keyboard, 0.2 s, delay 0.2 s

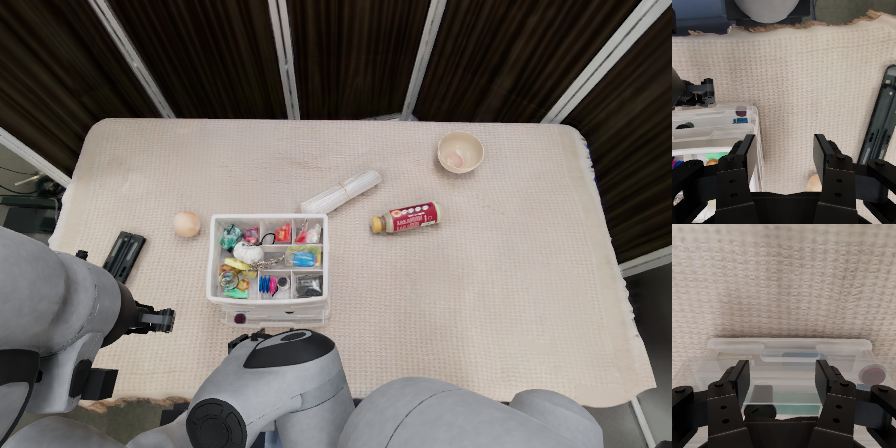R -119 729 59, 2 93 36, -100 2 0, 48. L -268 505 59, -9 100 4, -99 -9 7, 42. Camera 842, -1 93 37, 100 1 0

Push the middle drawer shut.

R> w5
